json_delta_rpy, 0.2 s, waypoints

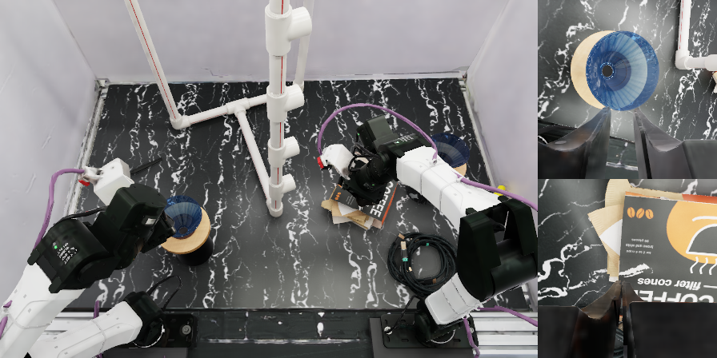R 281 -172 99, 13 34 -93, 93 -37 -1, 0. L 153 239 264, 73 1 -69, 34 -88 34, 21. Camera -171 20 976, 50 2 -86, 1 -100 -2

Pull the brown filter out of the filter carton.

{"right": {"rotation": {"roll": 0.0, "pitch": 0.1, "yaw": -0.1}}, "left": {"position": {"x": 11.7, "y": -13.0, "z": 2.3}, "rotation": {"roll": 11.1, "pitch": -0.3, "yaw": -8.1}, "grip": 0.24}}
